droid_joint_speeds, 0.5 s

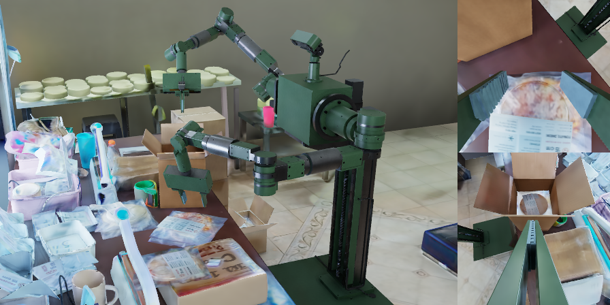R joints 52 44 -48 -101 152 51 -51, 425 -287 317, 18 62 -77, 96 -28 0, 0. L joints -2 79 3 -73 -116 78 69, 486 70 78, -27 -33 -90, -78 63 0, 71. Camera 946 1676 868, -32 -88 -34, -94 34 0

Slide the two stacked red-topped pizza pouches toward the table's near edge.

[0.00, 0.00, 0.00, 0.00, 0.00, 0.00, 0.00, 1.00, 0.06, 0.03, 0.04, -0.01, 0.05, -0.07, 0.00, 0.19]
